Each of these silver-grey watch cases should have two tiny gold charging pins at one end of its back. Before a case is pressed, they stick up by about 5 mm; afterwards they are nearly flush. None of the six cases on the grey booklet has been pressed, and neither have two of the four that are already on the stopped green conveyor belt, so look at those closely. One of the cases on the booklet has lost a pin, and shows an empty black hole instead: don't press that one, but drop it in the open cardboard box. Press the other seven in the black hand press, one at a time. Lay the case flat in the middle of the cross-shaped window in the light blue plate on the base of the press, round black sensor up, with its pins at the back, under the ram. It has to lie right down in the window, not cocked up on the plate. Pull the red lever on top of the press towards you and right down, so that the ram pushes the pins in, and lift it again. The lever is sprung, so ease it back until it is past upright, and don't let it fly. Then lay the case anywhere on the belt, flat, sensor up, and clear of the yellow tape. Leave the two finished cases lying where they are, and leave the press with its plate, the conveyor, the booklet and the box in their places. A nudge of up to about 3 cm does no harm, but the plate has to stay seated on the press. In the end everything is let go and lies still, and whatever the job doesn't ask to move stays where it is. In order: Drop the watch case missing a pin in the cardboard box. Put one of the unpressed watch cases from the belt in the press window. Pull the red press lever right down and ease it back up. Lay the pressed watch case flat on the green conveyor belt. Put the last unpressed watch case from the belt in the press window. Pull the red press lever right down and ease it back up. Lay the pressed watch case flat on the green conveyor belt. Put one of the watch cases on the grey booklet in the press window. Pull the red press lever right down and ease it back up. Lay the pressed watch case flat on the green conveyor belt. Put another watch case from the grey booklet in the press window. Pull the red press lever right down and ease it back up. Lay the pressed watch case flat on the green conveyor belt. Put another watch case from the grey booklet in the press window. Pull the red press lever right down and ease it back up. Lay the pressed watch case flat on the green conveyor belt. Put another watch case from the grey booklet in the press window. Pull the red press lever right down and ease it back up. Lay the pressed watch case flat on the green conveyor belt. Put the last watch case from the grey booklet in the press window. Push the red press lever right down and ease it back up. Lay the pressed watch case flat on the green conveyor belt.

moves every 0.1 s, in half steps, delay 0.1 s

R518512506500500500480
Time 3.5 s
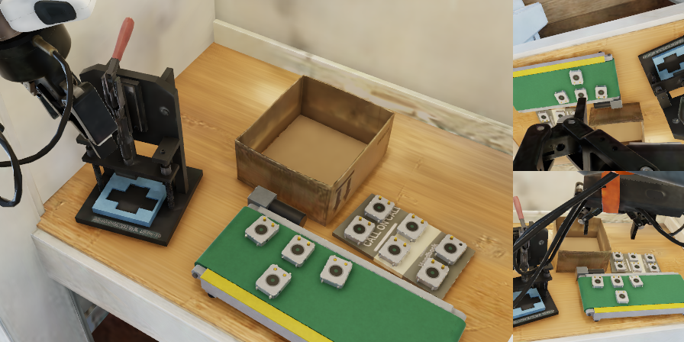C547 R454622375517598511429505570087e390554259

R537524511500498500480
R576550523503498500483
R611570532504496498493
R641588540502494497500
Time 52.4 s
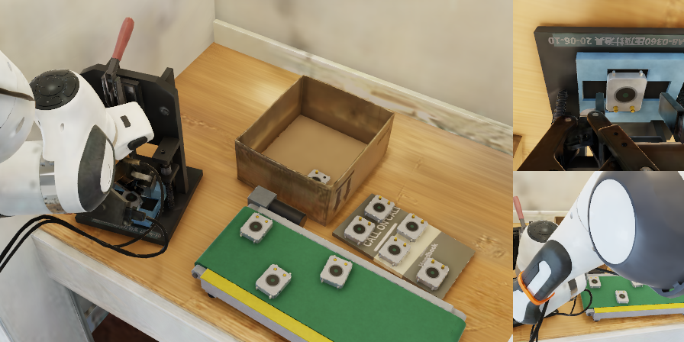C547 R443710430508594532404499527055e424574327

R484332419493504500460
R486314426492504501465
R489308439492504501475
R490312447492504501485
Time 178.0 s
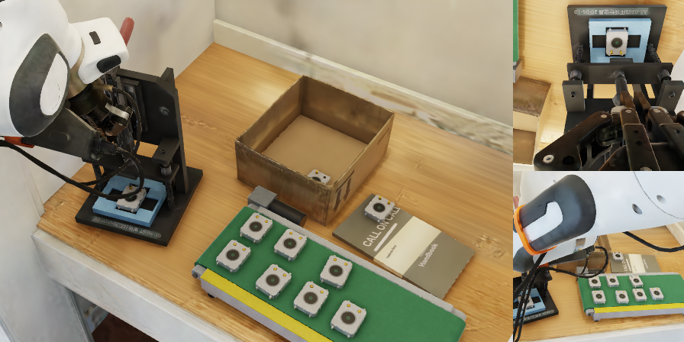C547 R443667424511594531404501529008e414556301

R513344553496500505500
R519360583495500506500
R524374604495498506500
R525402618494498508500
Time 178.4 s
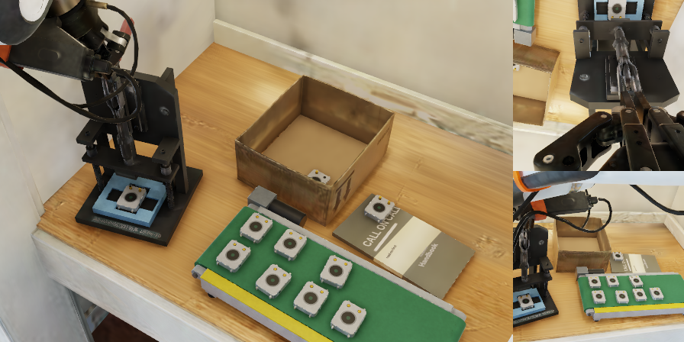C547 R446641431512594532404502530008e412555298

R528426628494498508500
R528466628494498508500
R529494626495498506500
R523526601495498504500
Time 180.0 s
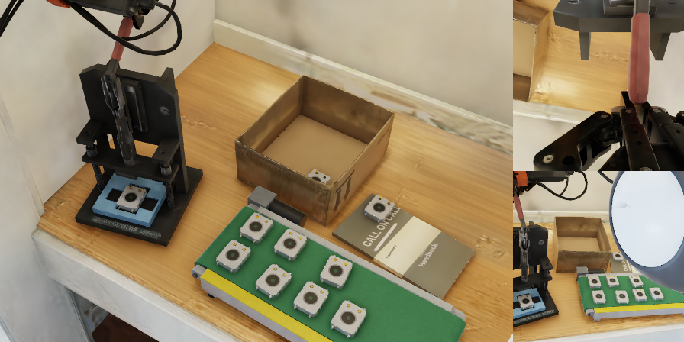C547 R452641457509595530404501528008e421567319

R455462352
R453484348496502505500
R453504345496502505500
R455526352495502504500
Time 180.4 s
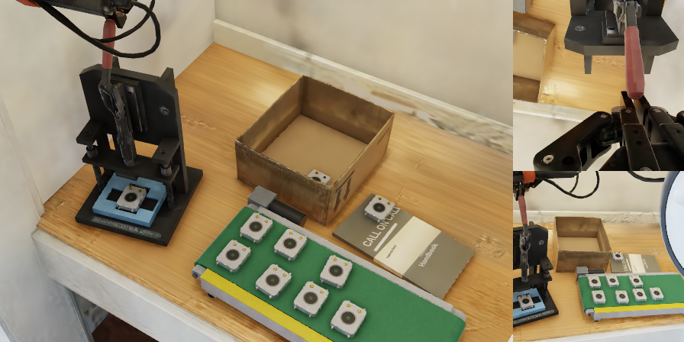C547 R448633444511594532404501528009e416559307

R457542359494500505500
R459558366494500505500
R460570371494500505500
R463584381494500505500
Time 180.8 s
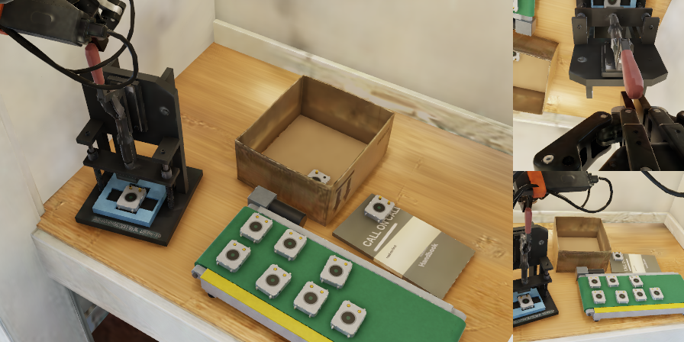C547 R444634430511594532404501529009e411554295

R465592388495500504500
R470598401
R473602414
R480602434
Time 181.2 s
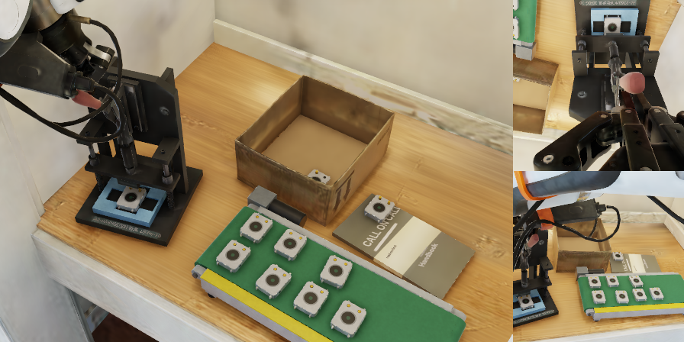C547 R441646419510595531404501528009e408553288

R485600448
R492592468496502505500
R497586485495502504500
R500578497495502504500
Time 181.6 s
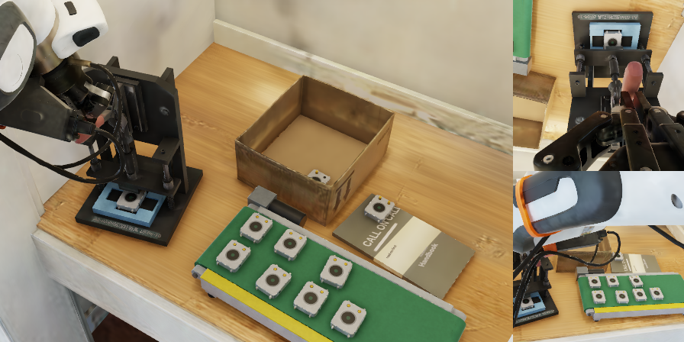C547 R440657416510594532404500528009e408553289

R502570507495502504500
R502562507
R503554510
R501542506
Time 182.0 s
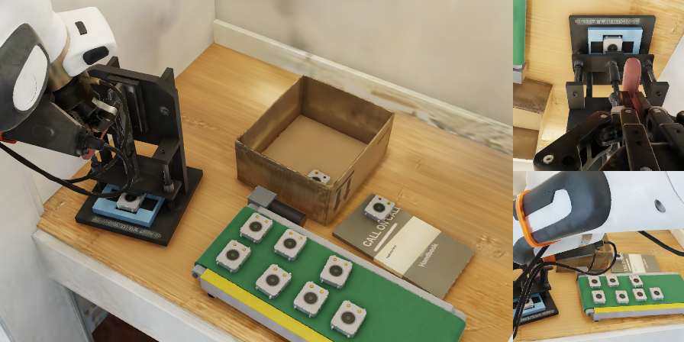C547 R440663418509595531404500528009e410554293

R500532503
R498526499
R500522497
R498522496
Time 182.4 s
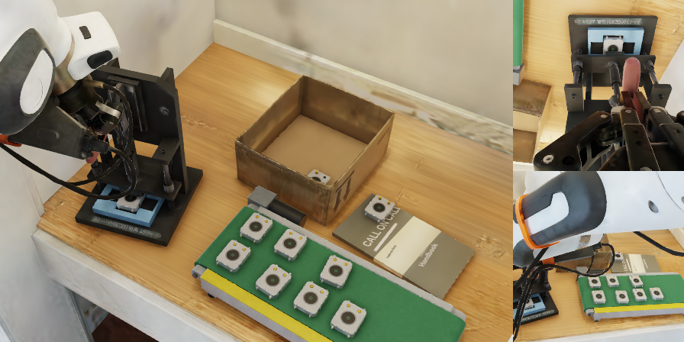C547 R441665419509595531404500527009e411554295

R498522496
R498520496
R498518496
R498516493
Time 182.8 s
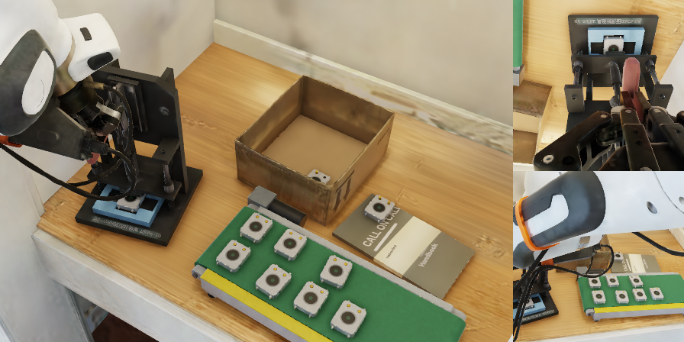C547 R441666419509595531404500528009e411554296

R498516493
R498516493
R498516493
R498516493
R498516493
R498516493
R498516493
R498516493
R498516493
R495500484
R491486473
R487460457
R483434444
R485400453
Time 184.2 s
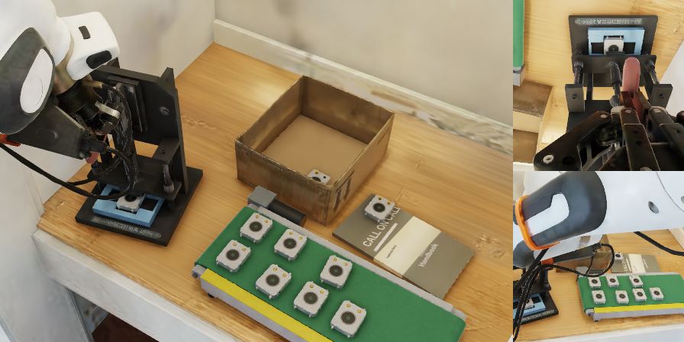C547 R440664418509595530404500529009e411554294

R492374468
R500370500
R508374529
R516398555496498505500
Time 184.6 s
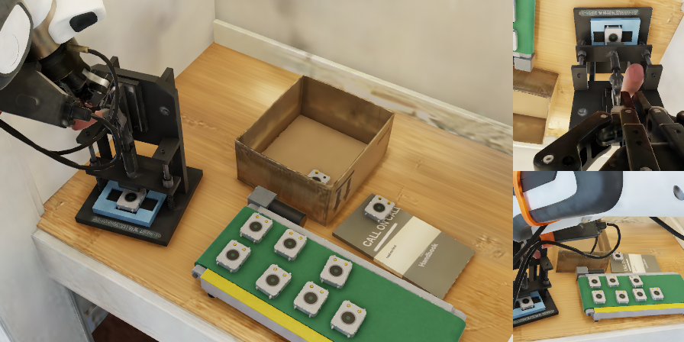C547 R441648418511594531405501530009e407553288

R519420570494496505500
R525444585494496505500
R529456598492496504500
R529470603493496502500
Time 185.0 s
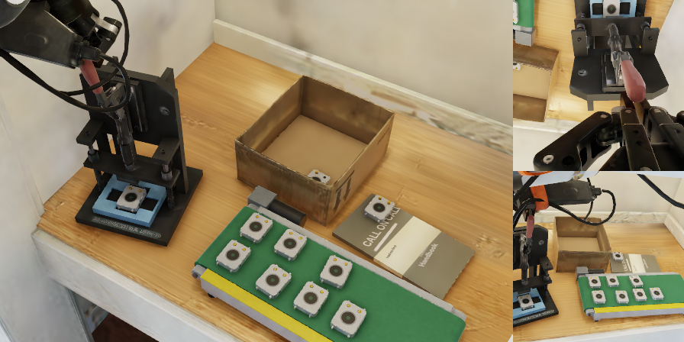C547 R444636430510594532405500531009e410554294

R530480602493496502500
R526492588493498502500
R522498573492498501500
R515500552492498501500
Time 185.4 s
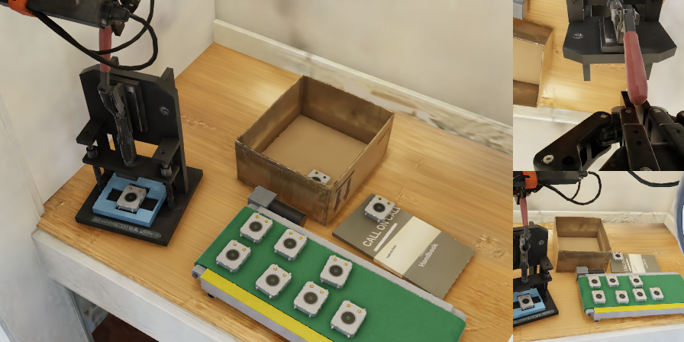C547 R449636445509594533404499529009e417559307

R510496536493498500500
R505486514493500500540
R500474497493500500540
R489466474494500498540
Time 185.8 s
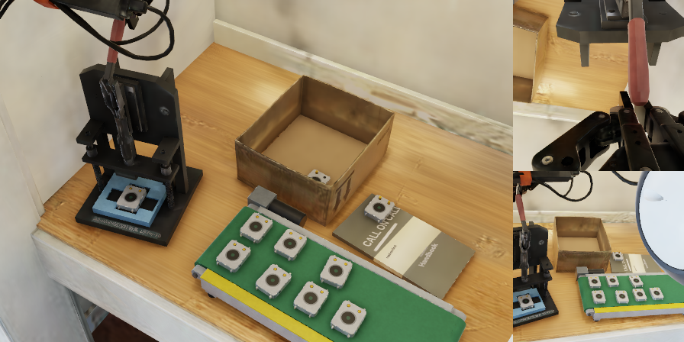C547 R451639453508594532404498529016e421564315

R485456461494500498540
R476468436497500498540
R468482410497500498540
R455508367498500499533
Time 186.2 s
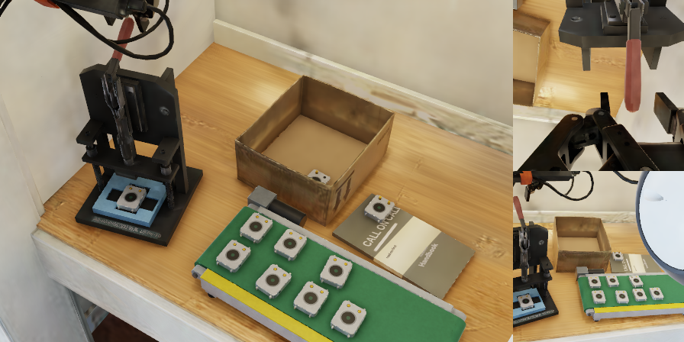C547 R450639449508595529404499529057e419563313

R447528339501500498524
R444560336503500500515
R446584340504500501506
R458614374
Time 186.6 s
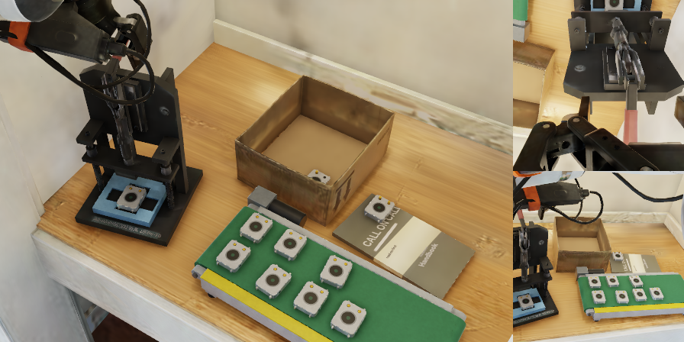C547 R446648435509596528404501529081e416558304

R471636407
R482652441
R492658468
R502654494
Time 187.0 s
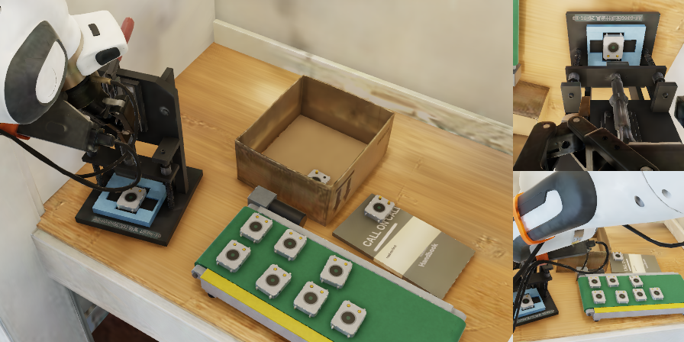C547 R441675421508596528404500528081e416558304

R507648513
R514632531
R516618542
R517590551
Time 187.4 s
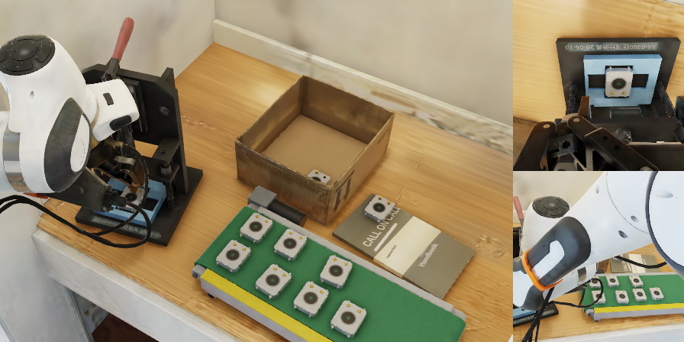C547 R441697421507596528404499529081e421564315

R517568553
R516544548
R517530541504500495500
R514516531504500495500
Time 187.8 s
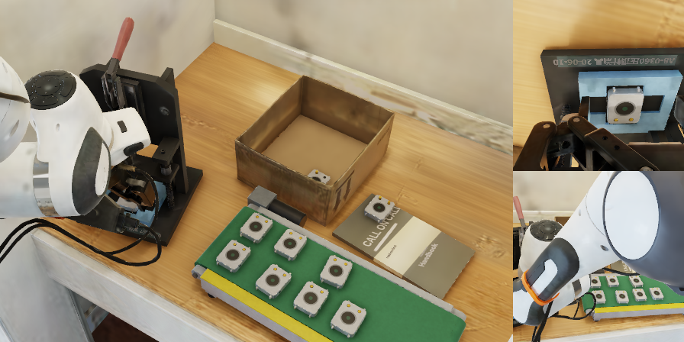C547 R442712425506596528404498529081e425573326

R513506525505500494500
R511494521505500494500
R511484519505500494500
R509476517504502495500
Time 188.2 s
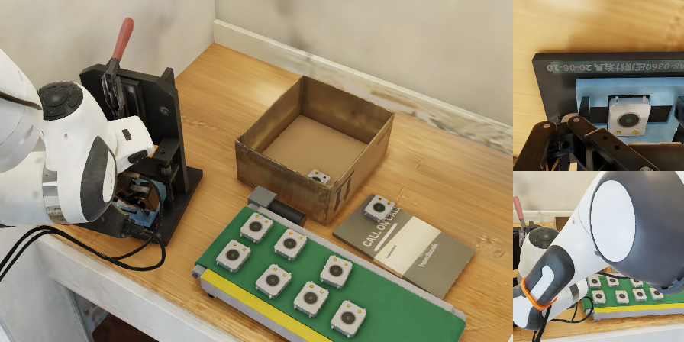C547 R442717427506596528404498528081e426576329

R511472516504502495500
R512472514502502494500
R512472514502500494500
R508476509
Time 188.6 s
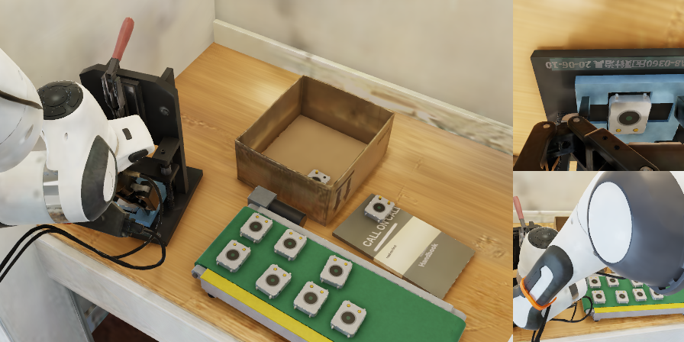C547 R443716428507595529404499529081e425577330

R505480504
R502486497
R502490494
R502496491
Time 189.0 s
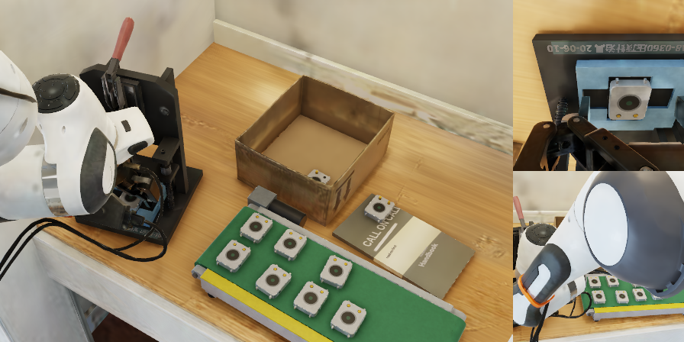C547 R443714430509595530404500528081e424576330

R501500488
R499502489
R497502490
R498502493
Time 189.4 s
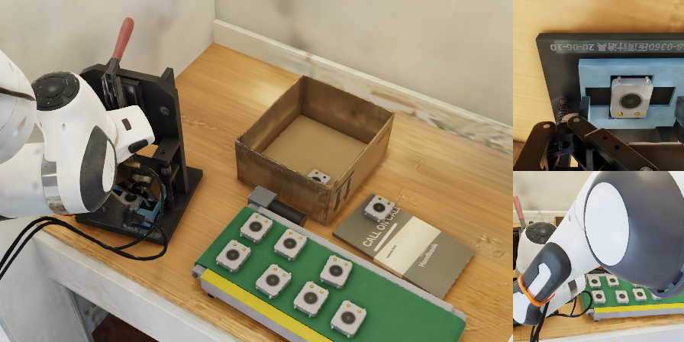C547 R444713430509595529404500529081e424576329

R496500495
hold
hold
hold
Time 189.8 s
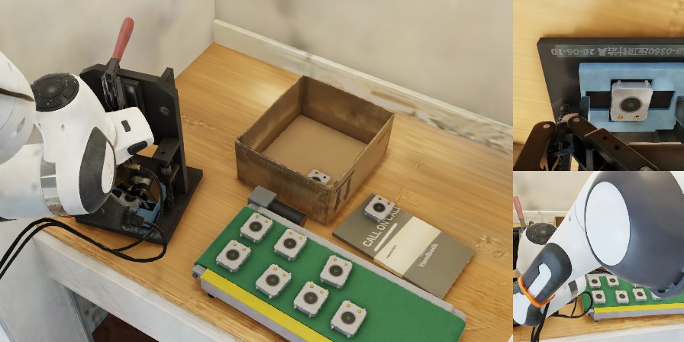C547 R444714429509595529404500529081e424576329

hold
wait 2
R501512506502500501480
R501524508502500501480
R503524510502500501460
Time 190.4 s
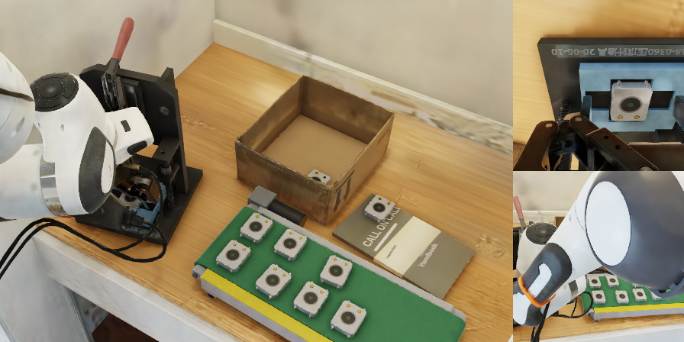C547 R444714429509595529404500529074e424575329

R501524511502500501460
R501516511502500501461
R503510512503500500471
R503506512503500500480
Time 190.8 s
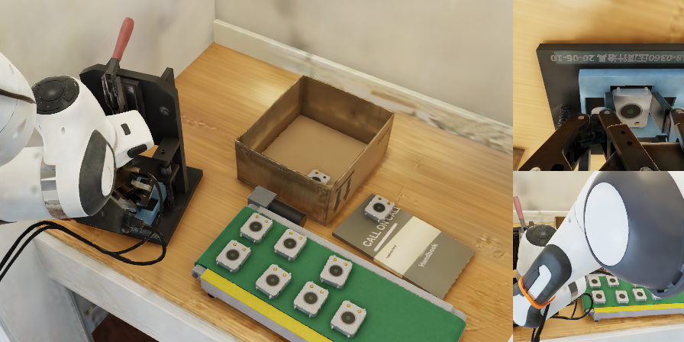C547 R443715428509596528404500529038e424576329

R503504510503500500482
R501492506503500500482
R500480503503500500482
R501466483
R501454463
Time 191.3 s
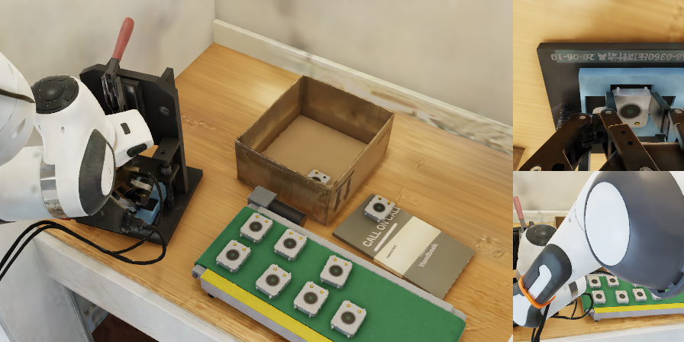C547 R443714428509595528404500529037e424575328

R511442433502502501490
R524434410502504501490
R563432402502510501490
R597434400502512501490
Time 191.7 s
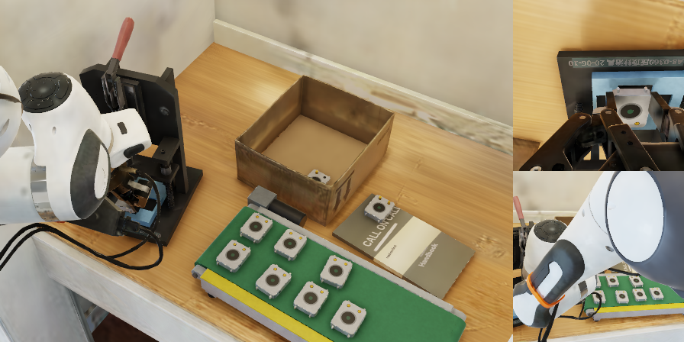C547 R445707420510595529405500531037e424569321

R629442405502516501490
R647452411502516501490
R654466421502516501490
R655478430500514503490
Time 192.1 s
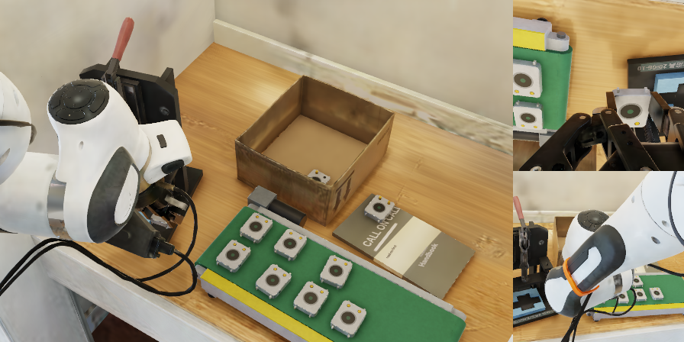C547 R465699406513595528408501539037e427563310

R656490441500510503490
R660498449502508504490
R666502461503506502490
R672508470503506502490
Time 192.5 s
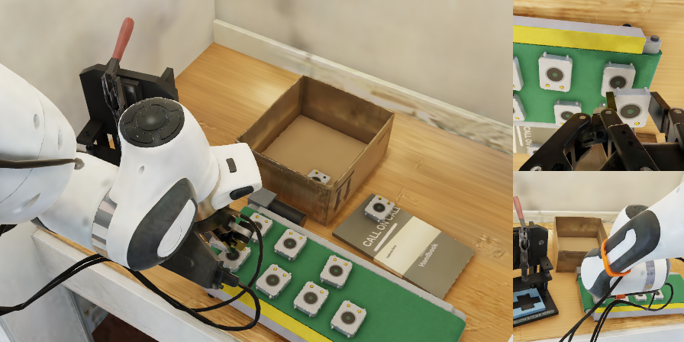C547 R490696393515595526411502546037e433562303

R675516476505506504490
R678520478505506504490
R676522481506506505490
R675522483506506505490
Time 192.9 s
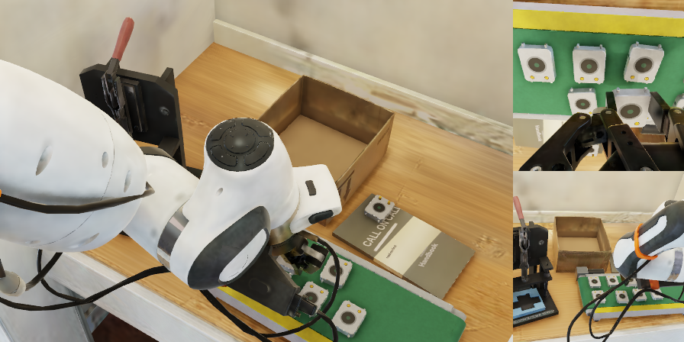C547 R514696383517595524414503550037e442565301

R656524491506504505490
R639526496506504505490
R602540508506502505490
R573552516508500503490
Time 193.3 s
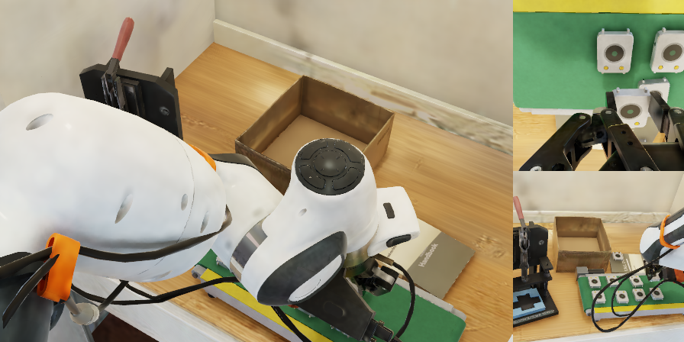C547 R536698377518596523416503554037e451571300

R546560523508500503490
R529562525508498503490
R522552524507498500490
R520544523508498499490
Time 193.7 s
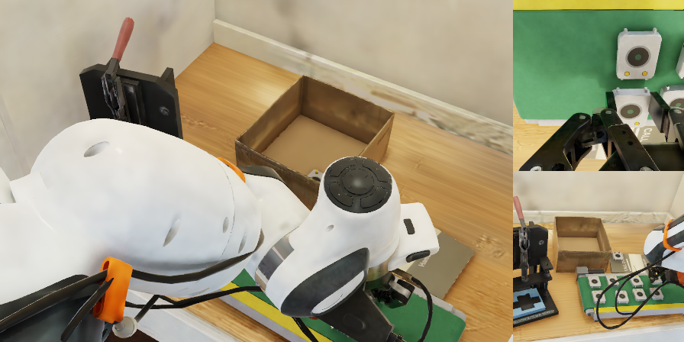C547 R539706377515596522416501554037e457576301

R522530524508498496490
R523520523508498496490
R526512522508498496490
R524510521508498496490
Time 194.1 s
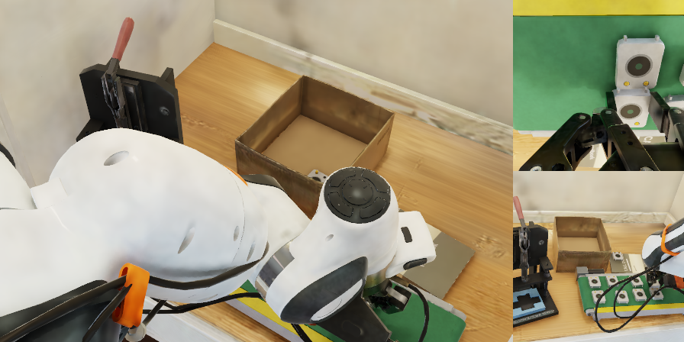C547 R539708377515596523416500554037e458578302

R524510521508500496490
R523510520507500498490
R519510517507500498490
R515508514
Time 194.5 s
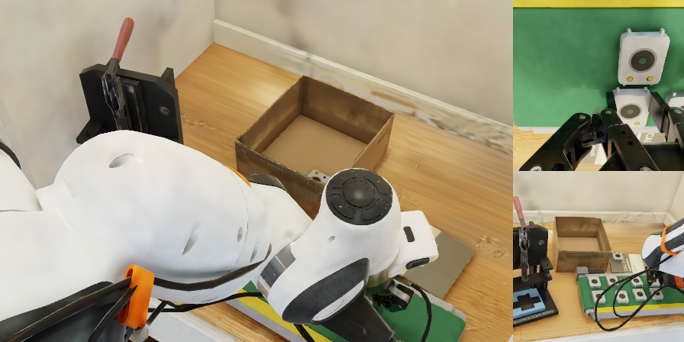C547 R541708378516596524416500554037e459579302

R508506509
R502502504
hold
R497494500
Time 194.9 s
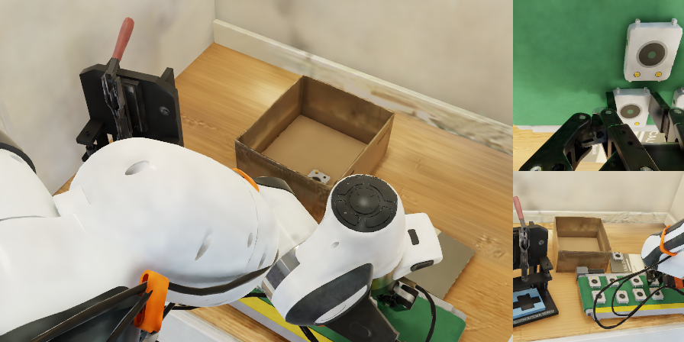C547 R543710380517595526416500554037e461581303

R496494499
R497496498
R495496496
R495496496
R495496496
R495496496
R496496495
R496496495499500502519
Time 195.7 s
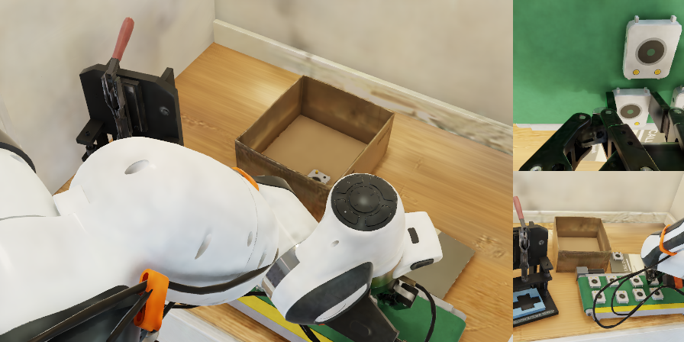C547 R543710380517595526416500554037e461581303

R495496496499500502518
R495498496499500502518
R494500495499500502511
R494482495
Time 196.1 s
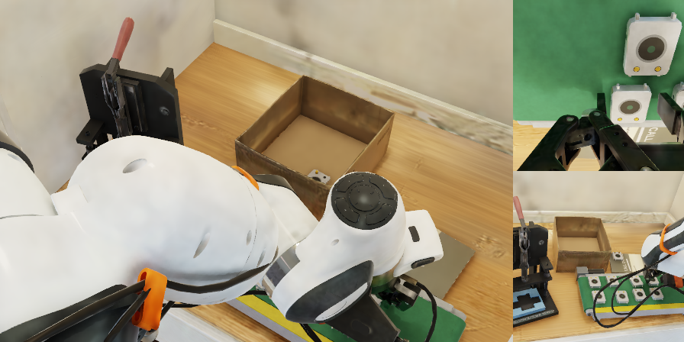C547 R543709380517595527416500554055e460581303

R495464496
R498452509
R500448523
R509466557502500504500
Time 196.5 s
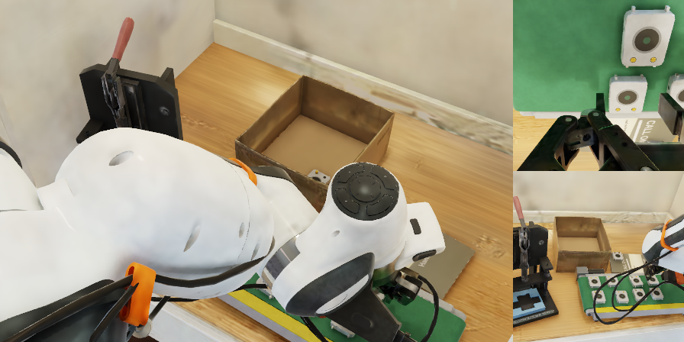C547 R543705381517595527416500553055e459579303

R519488587505502506500
R533508628507504508500
R543526657508504509500
R553538674510506507500
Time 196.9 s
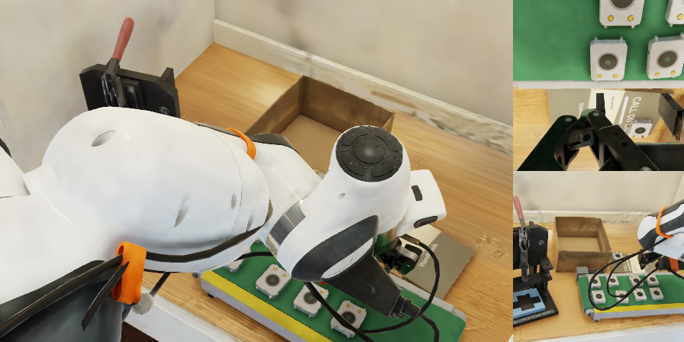C547 R543699394515595529415497553055e459582307

R561546680511506509500
R563550664510506507500
R565552646508506506500
R559562613506506505500
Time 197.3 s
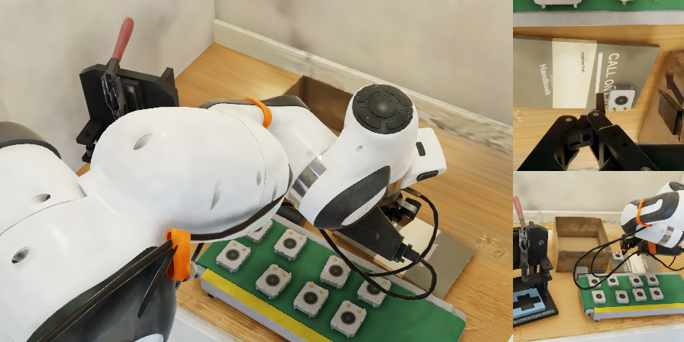C547 R546701415512594533415492552055e463594316

R553570589506506502500
R545578557503506500500
R536582535500506500500
R530572520500506500500
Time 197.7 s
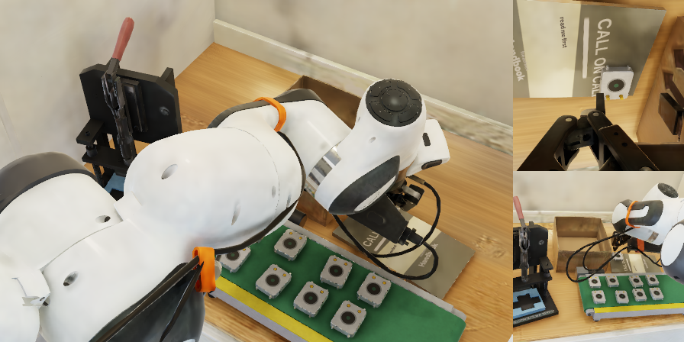C547 R550709427510593536416489552055e466609323

R527560514
R523548510
R521542509
R518532506
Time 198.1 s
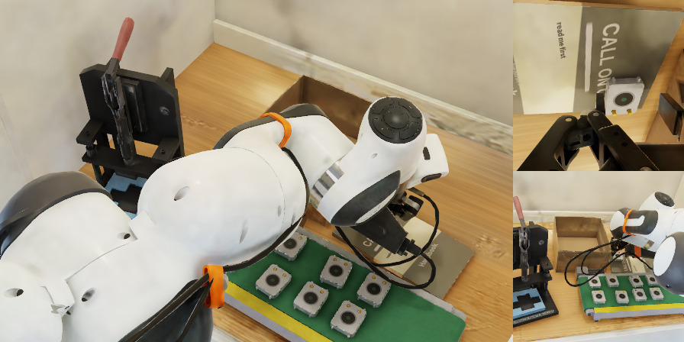C547 R551716428510593536416488553055e467617324

R518526506
R516520505
R515518504
R515518504
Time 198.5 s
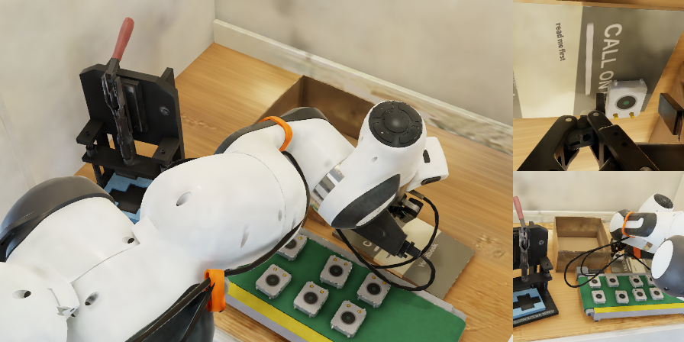C547 R551718429510593536416488553055e467619325

R513518503
R514516501
R514508501
R512500501
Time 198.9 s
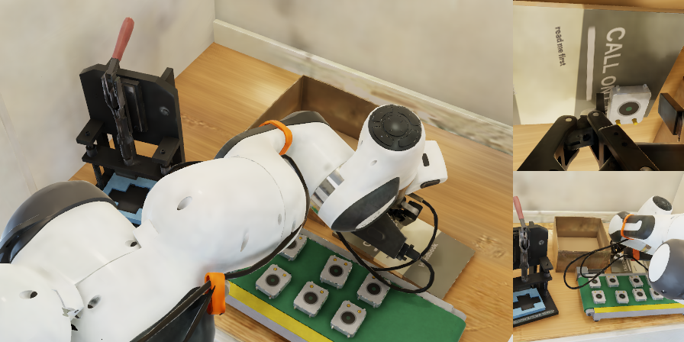C547 R552721429510593536417488554055e467621326

R509494502
R506494499
R502496497
R501498496
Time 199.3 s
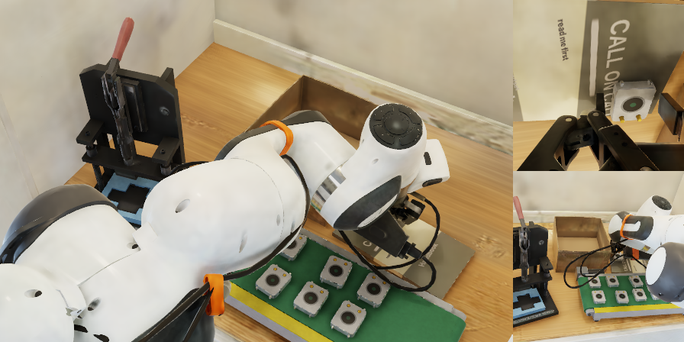C547 R553720430511593536417489555055e467623326

R499502494
R498502496
R498500496
hold
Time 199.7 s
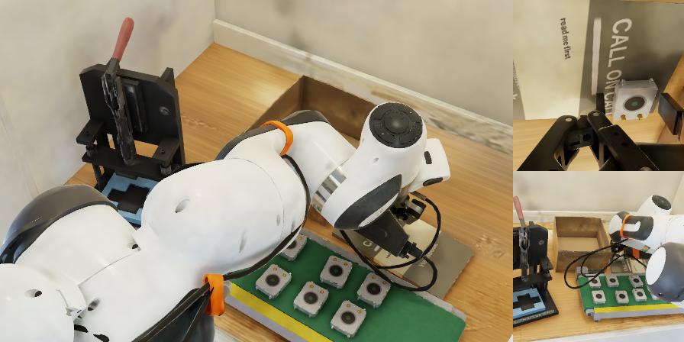C547 R554720429511593535417489555055e467623326

hold
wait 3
R497502498500500500464
R497502498500500500464
R497502498500500500467
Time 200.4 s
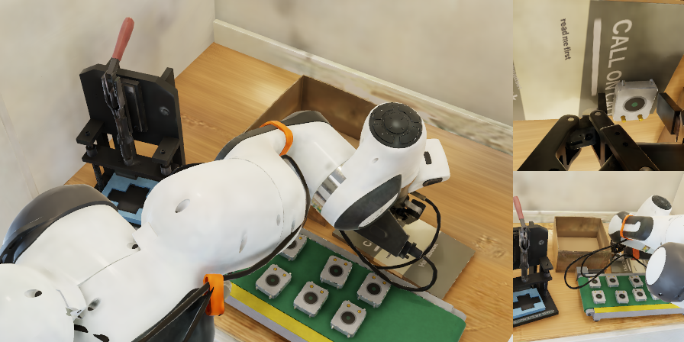C547 R553720429511593535417489555043e467623326

R498500499500500500477
R500498500500500500482
R500498500500500500482
R501476498500500500482
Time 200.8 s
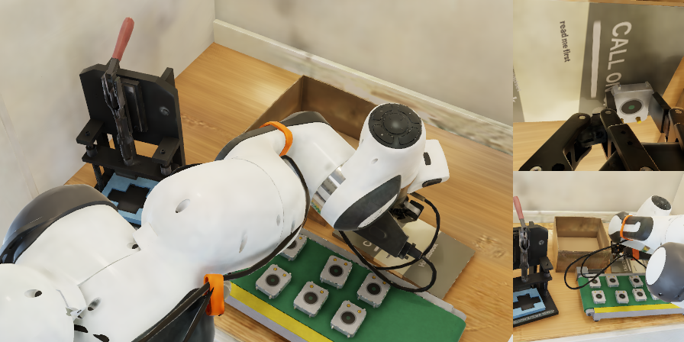C547 R553720429511593535417489555038e467622326

R501452498
R501414498
R500384497
R493368490
R487366485
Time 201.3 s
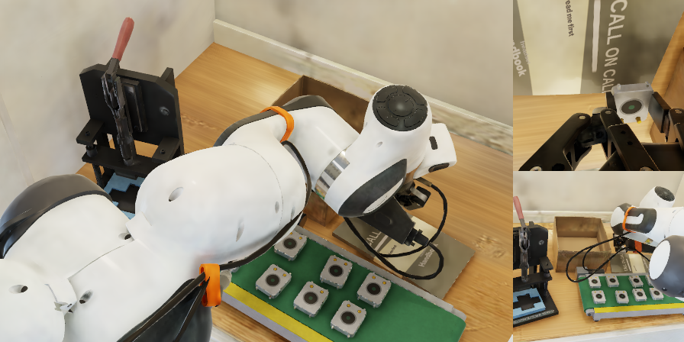C547 R555710430513592536417490555038e467617325

R466392466495496504490
R445418453493496502490
R410454423488492499490
R381478399485490496490
